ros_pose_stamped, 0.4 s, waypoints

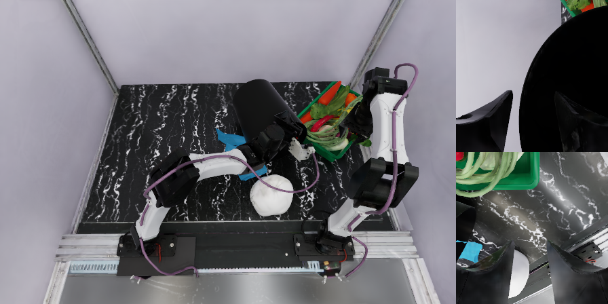R 301 -385 220, 19 -17 -97, -69 -73 -1, 39. L 382 -185 215, 73 -66 -17, -19 5 -98, 52. Camera -183 8 936, 52 1 -86, 0 -100 -2
right_pose: {position: {x: 0.3005, y: -0.3848, z: 0.2203}, orientation: {x: 0.921, y: -0.367, z: 0.120, w: 0.044}}
right_gripper: {position: 0.0391}
left_pose: {position: {x: 0.3820, y: -0.1853, z: 0.2152}, orientation: {x: -0.343, y: 0.685, z: -0.599, w: 0.235}}
left_gripper: {position: 0.0516}

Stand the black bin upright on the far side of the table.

right_pose: {position: {x: 0.3005, y: -0.3848, z: 0.2204}, orientation: {x: 0.921, y: -0.367, z: 0.120, w: 0.043}}
right_gripper: {position: 0.0392}
left_pose: {position: {x: 0.3853, y: -0.1869, z: 0.2220}, orientation: {x: -0.343, y: 0.679, z: -0.604, w: 0.237}}
left_gripper: {position: 0.0515}
